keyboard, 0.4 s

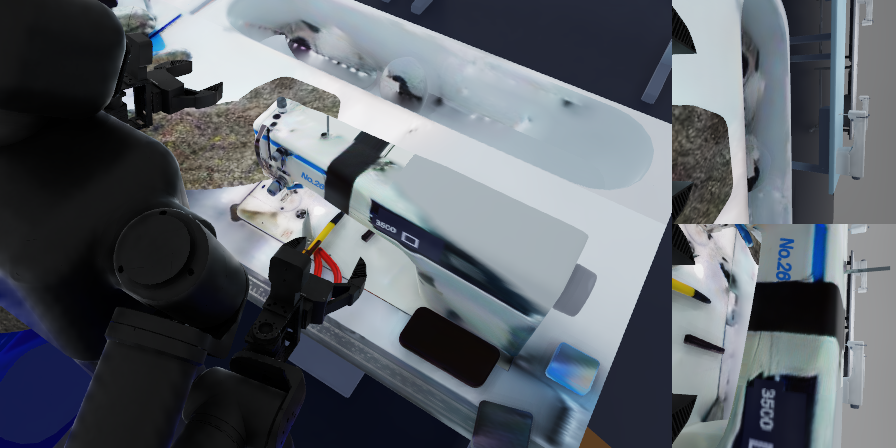R -1 787 494, 40 26 88, 91 -1 -41, 94. L -257 791 919, 65 27 71, 74 -3 -67, 94. Camera 908, 0 82 57, 100 0 0

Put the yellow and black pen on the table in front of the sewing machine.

R> d1 f14 w31 k2 e1 j1 x46
